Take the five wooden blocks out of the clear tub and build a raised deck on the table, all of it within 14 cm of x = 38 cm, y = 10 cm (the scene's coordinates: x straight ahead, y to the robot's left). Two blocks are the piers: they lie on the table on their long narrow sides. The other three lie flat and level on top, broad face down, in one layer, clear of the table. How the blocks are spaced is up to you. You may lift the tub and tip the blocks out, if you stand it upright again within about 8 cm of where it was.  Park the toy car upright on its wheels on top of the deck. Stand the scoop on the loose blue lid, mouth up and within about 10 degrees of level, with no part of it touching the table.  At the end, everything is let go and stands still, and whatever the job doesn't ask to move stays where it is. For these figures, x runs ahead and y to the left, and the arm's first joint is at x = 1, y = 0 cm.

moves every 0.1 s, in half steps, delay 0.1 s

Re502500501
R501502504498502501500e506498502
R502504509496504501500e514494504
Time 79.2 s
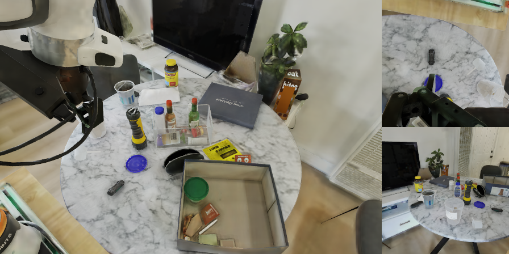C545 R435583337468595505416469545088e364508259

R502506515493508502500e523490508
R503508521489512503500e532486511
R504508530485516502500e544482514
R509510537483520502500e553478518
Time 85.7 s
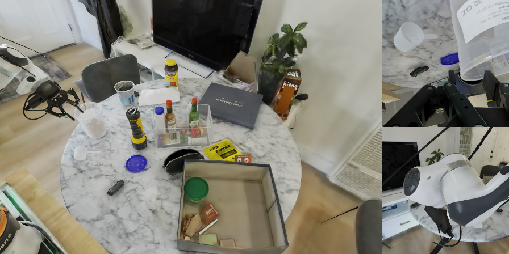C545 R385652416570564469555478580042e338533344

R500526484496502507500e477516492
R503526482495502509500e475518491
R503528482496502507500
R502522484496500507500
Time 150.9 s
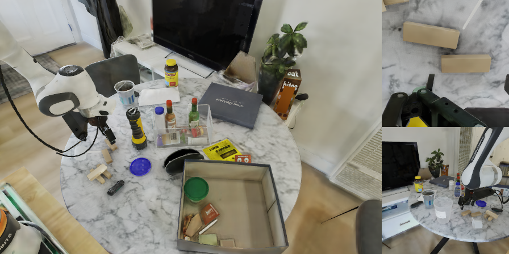C545 R413676408507600508432499573088e370521351

R497510497
R497508497
R496504499
hold
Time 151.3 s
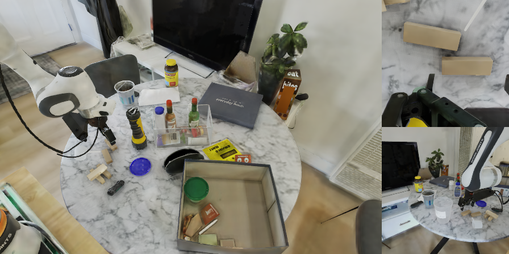C545 R413677407507600506431500573088e369522352

hold
hold
R502498499
hold
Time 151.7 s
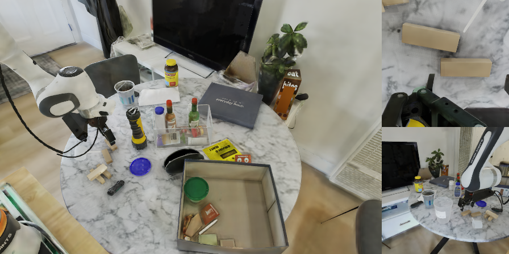C545 R412678407507600506431500572088e368522352

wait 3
R500514500
R500526500
R502536501
R503538503
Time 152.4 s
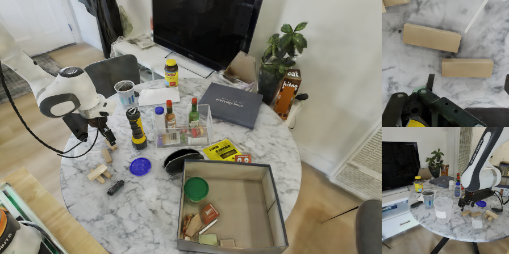C545 R412678407507600505431501572088e369523353

R505538505
R506534508
R506530510
R508528510
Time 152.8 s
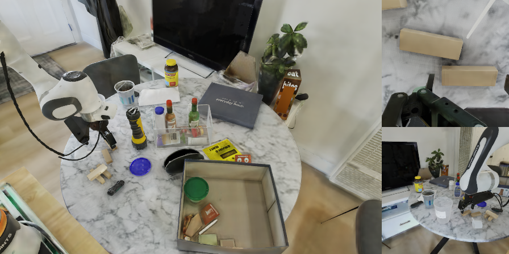C545 R412683407505600504431501573088e369525355

R508528508
R508526508
R509520506
R509514506
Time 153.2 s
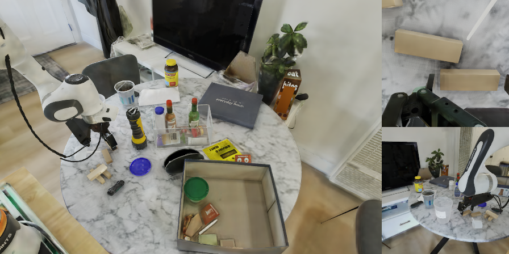C545 R412686407505600504431501572088e370528357

R509510506
R507508506
R505506503
R504506501
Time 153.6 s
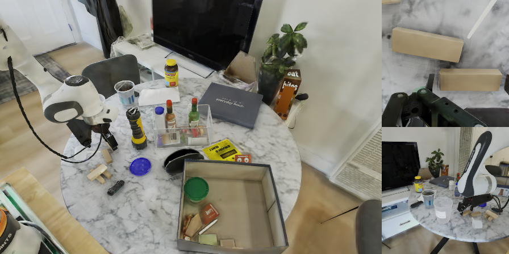C545 R412687408506600505431500573088e370529358

hold
hold
hold
hold
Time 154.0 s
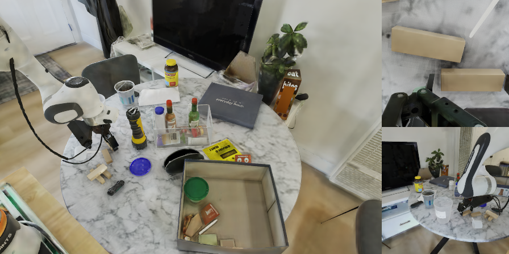C545 R413687408507600506431500573088e371529359

hold
R500498500498500501460
R500498500498500501460
R501498498498500501460
R501498498498500501460
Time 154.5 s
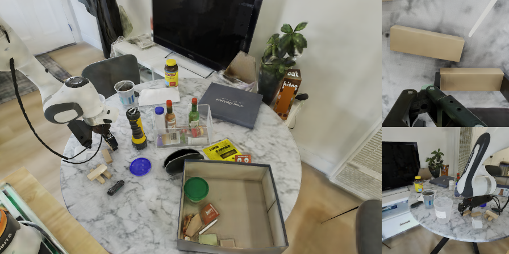C545 R413687408507600506431500573074e371529359

R499500496498500501460
R499500496498500501460
R497500497498500501460
hold
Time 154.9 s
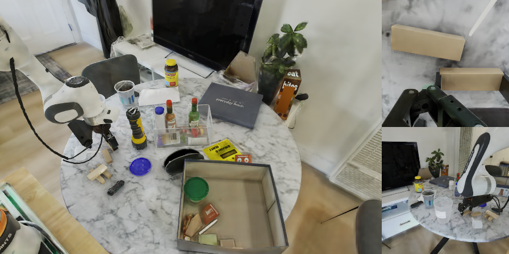C545 R413687408506600506431500573073e371529359

hold
hold
hold
R493472494
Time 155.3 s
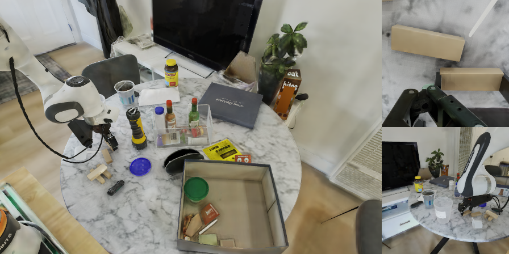C545 R413687408506600505431500572073e370529359

R489444489
R480428459500516500490
R469418430499528504490
R468436434502570507490
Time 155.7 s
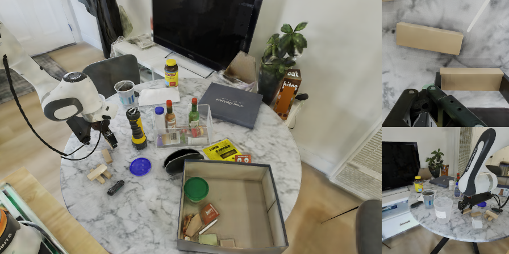C545 R413682407509600504434502575073e367527356

R473454447506604510490
R482472468510630511490
R488484482512642509490
R487486461509618506490
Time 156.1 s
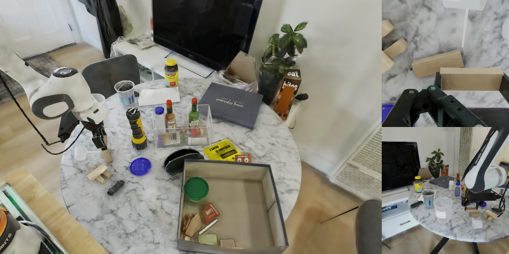C545 R410676401508600502479499598073e362521348

R485486438503590503490
R483486415499570502490
R479484401498560501490e501460451
R473478398499556504490e511452443
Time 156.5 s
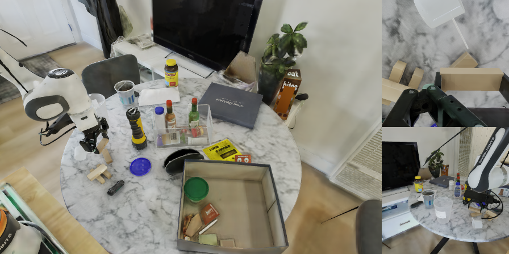C545 R409675393509600499526498596073e357520345

R471474399499554504490
R475474429503538505490
R476480436503534505490
R479488440503532505490
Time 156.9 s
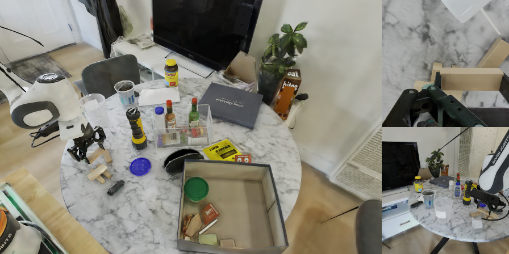C545 R407674380509599494549500587073e355516339

R485490455503524503490
R490502468503516503490
R494510482506510502490
R497518489508508502490
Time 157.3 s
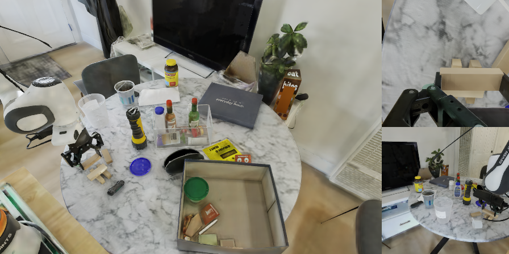C545 R406674373507599492559502581073e356515337

R502522494506504500490
R509516498
R514516504505498497490
R513516507507496498490
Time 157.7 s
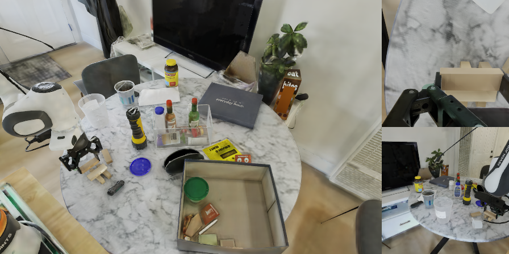C545 R404676371506599492562503579073e356516339

R512516509507496498490
R514518508507496498490
R516520508505498497490
R514520508505498497490
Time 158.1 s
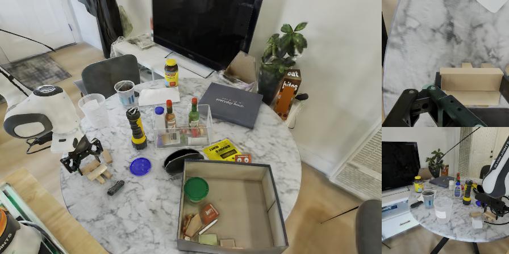C545 R405679370505600492561503579073e356518341

R514514510505498497490
R512510509505496497490
R510506509505496497490
R508502508505498497490
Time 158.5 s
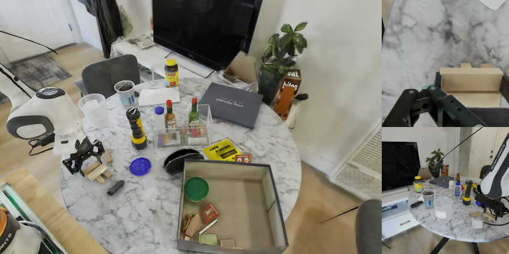C545 R406680370506600492561503579073e356519343

R506502508
R506502508
R507500506
R505500505
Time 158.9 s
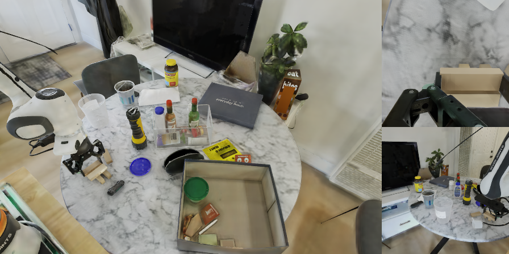C545 R406681371506600493561501579073e356520344

R503500503
hold
hold
hold
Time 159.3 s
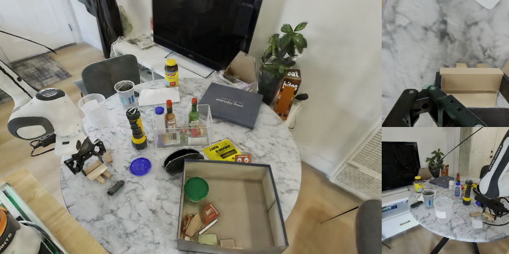C545 R407681371507600494561500579073e357520345

hold
R498498499500500500516
R498498499500500500516
R498498499500500500516
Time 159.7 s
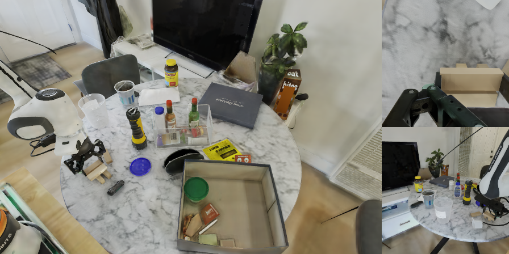C545 R407681371507600494561500579076e357520345

R498498499500500500509
hold
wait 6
R500488500
R502478501
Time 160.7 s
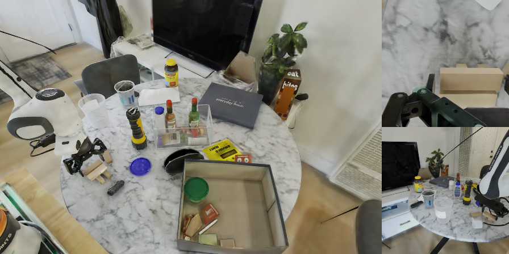C545 R406681371507600495560500580088e357520344

R501462502499498502500
R500450500
R504448516497486512500
R506452531495476519500
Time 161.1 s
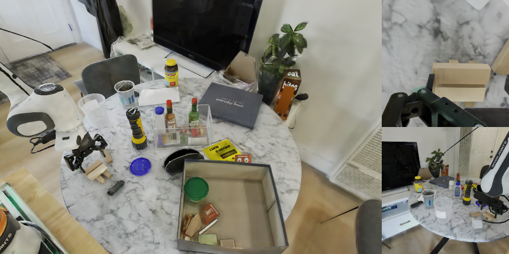C545 R408677374509599495558499581088e357517342

R502468523494436523500
R501480513492400521500
R496492501493372519500
R495498495493358517500
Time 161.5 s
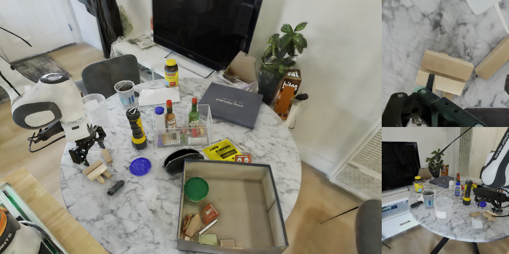C545 R409672378504600495526504596088e363512338

R503500513495384519500
R516498533496414522500
R516496533497450518500
R516504540497464520500
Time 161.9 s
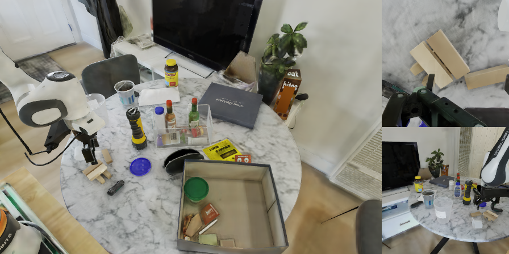C545 R410671381500600494471506595088e369511339

R513512537497470520500
R512520534495472519500
R513522528494476515500
R515526521493482511500
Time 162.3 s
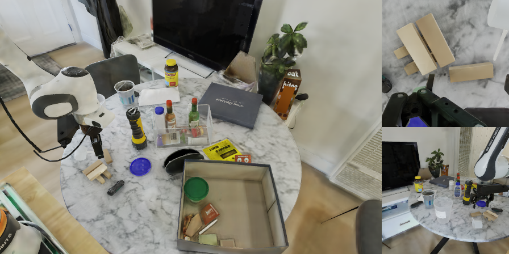C545 R411671387493600495457501590088e374512341

R513530514494484509500
R510532509492486508500
R509534506492488508500
R511532507494490509500
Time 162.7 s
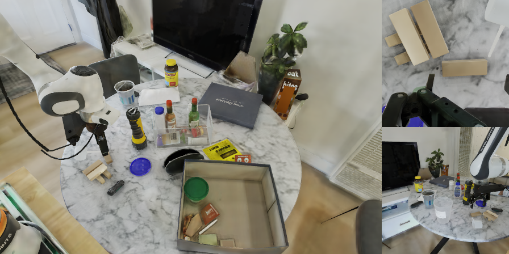C545 R413672390491599495450500587088e375514344

R511532507494490509500
R509528505494494509500
R506524502494496509500
R502522499494498507500
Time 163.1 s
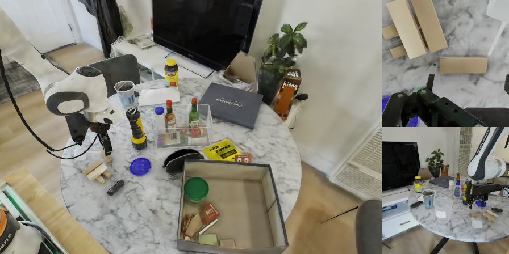C545 R414674392490599494446500584088e375516347

R501520496494500507500
R500520494495500505500
R500518492495500505500
R502516494
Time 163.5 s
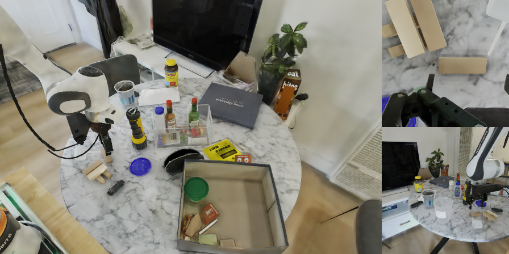C545 R414675392488599493446500584088e376517348

R503512497
R502506499
hold
hold
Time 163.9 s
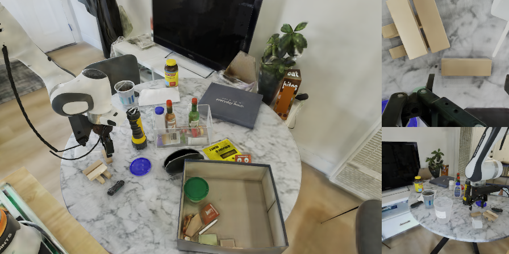C545 R414677391487599491446501584088e376518350

R498496501
R498496499
R498496499
R498496499
R498496499
R498496499
R498496499
R498496499
R498512499
R496526499
R499536498
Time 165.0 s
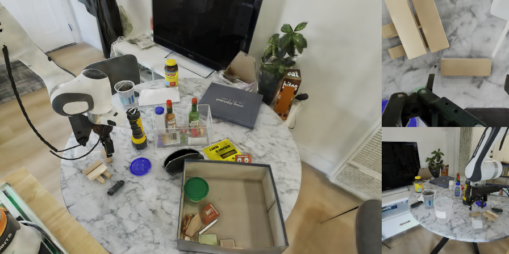C545 R414678392487599491446500584088e375519350

R505538497
R513538499
R516536502
R516536502
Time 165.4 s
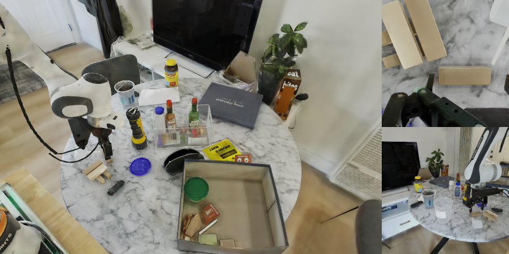C545 R412681391484598491446499584088e376520352

R516536502500498494500
R516536502500498494500
R516534502500498494500
R518528503500498494500
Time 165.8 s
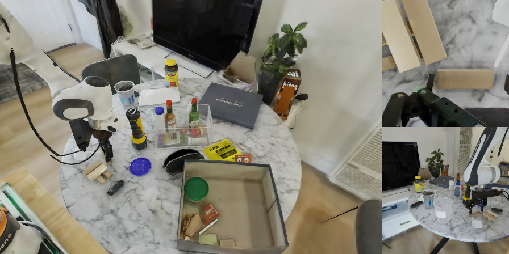C545 R411684391484598491446499584088e376522354

R518524503500498492500
R518518503502500492500
R516516502502500492500
R516514500502498494500
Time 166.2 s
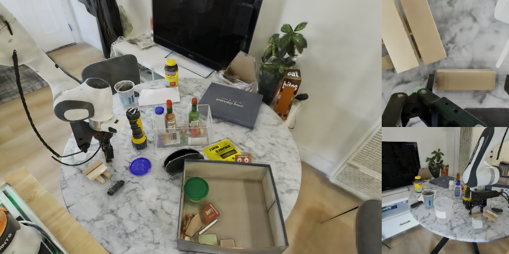C545 R411685391484598491446499584088e376524355

R517514498500498494500
R515512500
R510510501
R504506501
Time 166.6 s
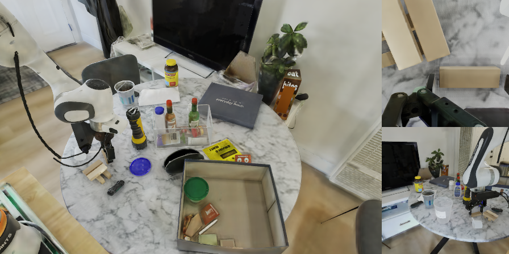C545 R413686391486599491445500584088e376525356

hold
hold
hold
hold
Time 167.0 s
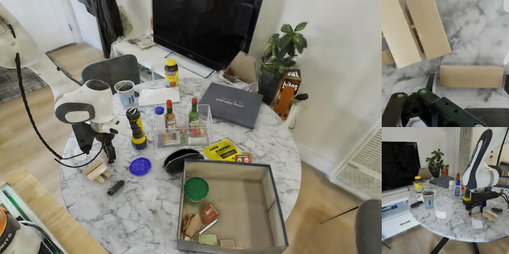C545 R414687391487599491445501584088e376526357

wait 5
R500498500500502500460
R500498500500502500460
R500498500500502500460
R500498500500502500460
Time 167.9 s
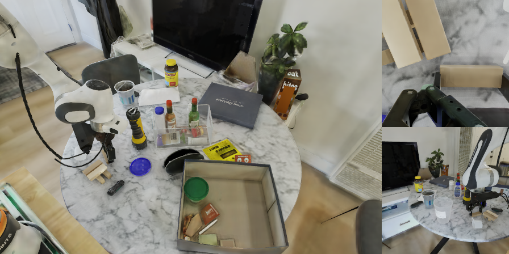C545 R414687391487599491445501584074e376526357

R501498498500500500460
R501498498500500500460
R501498498500500500460
hold
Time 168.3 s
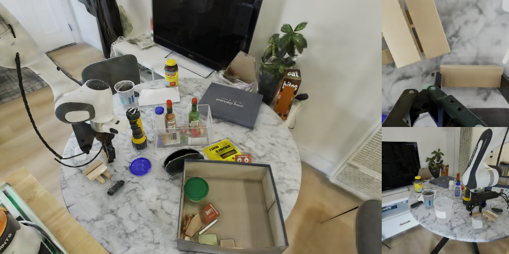C545 R414687391487599491445500584073e376525357

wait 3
R501488496
R503478497
R505458495
R505442491
R504422476498510501490
R500410463498524501490
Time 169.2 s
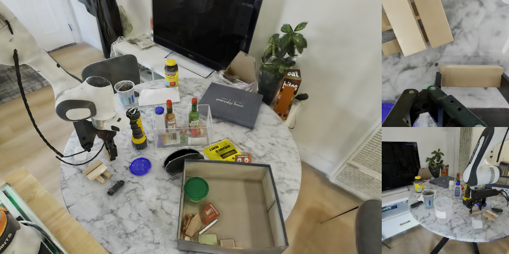C545 R417683392489599493446500584073e376522354

R492424450497536503490
R486444444499544504490
R482464442499546504490
R486478443498548501490
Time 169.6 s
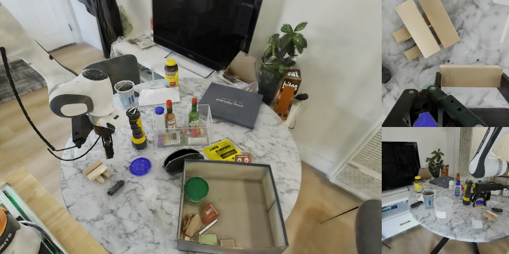C545 R419673387488599495463500593073e378514345

R493484448500550500490
R495488455501552498490
R497490458501552498490
R496490460502552499490
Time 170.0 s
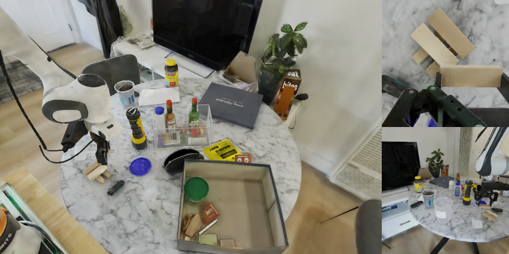C545 R419672378486599497489501599073e380511341

R498492460502554499490
R498492460502554499490
R500490461502554501490
R502490463502552501490
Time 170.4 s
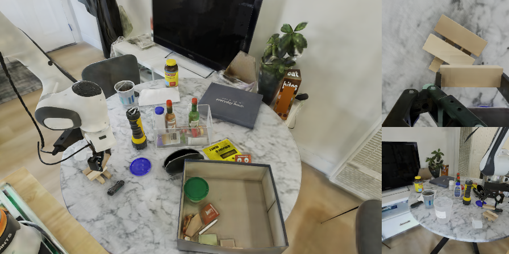C545 R419672371487599501517501599073e381509338

R502490463504552501490
R503490464504552501490
R503494466503552503490
R504498468503550503490
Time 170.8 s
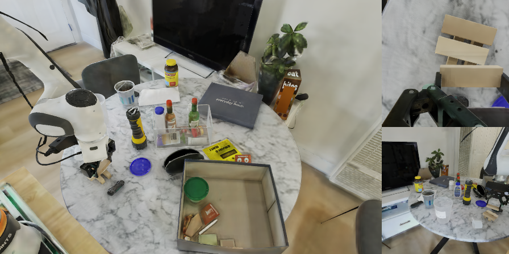C545 R420672365487599505542501591073e382508336

R503508482504538501490
R502518492504526501490
R499524504502512499490
R498532506
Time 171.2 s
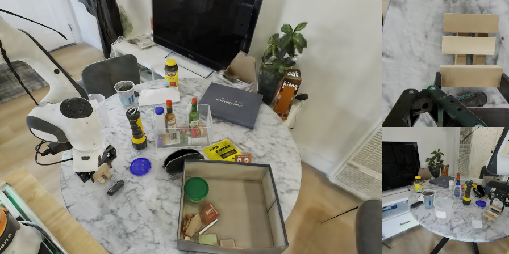C545 R419673360487599509560501580073e383508336

R499534510
R502534515
R504532518
R505532520
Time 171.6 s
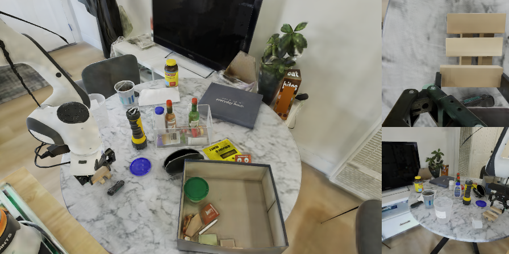C545 R418675360488599509562500578073e381510340

R503532519
R503530519
R504524518
R504520516
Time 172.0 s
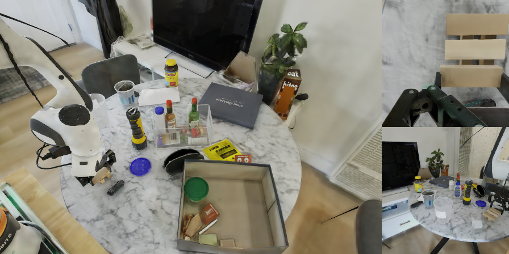C545 R418678360488599509562500578073e379513343

R504516516
R504512516
R504510516
R502510515
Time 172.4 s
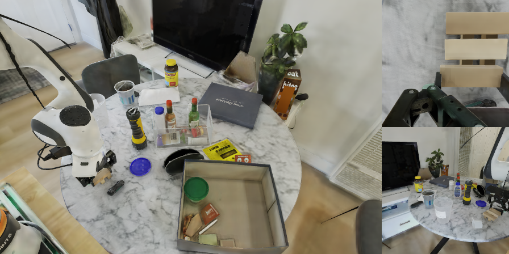C545 R418679360488599508562500579073e379514345

R503510513
R502508509
R501506504
hold
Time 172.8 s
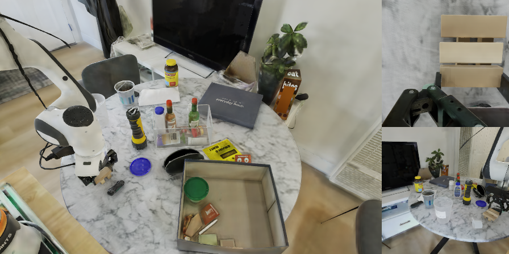C545 R418680362488599509560500580073e379515346

hold
hold
hold
hold
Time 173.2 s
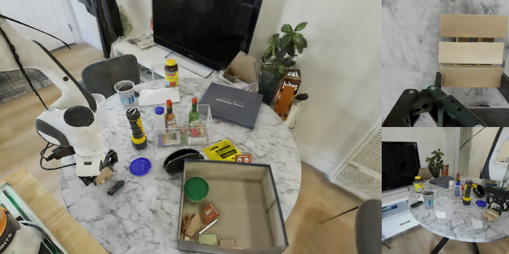C545 R418681362488599509560500580073e378516347

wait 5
R498496499499502502516
R498496499499502502516
R498496499499502502516
R498496499499502502509
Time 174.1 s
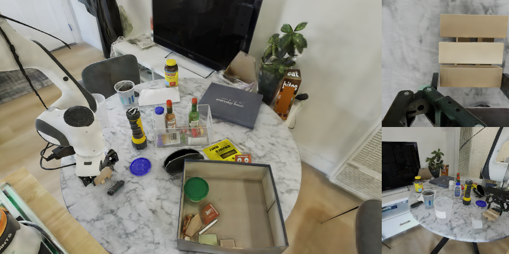C545 R418681362488599509560500580084e378516347

hold
hold
hold
R501498496
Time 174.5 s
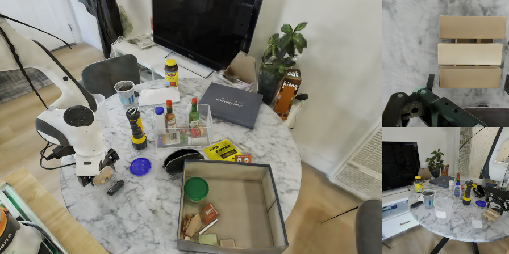C545 R418681363488599509561500579088e378515347

R501498496
R501500496
hold
R503490497
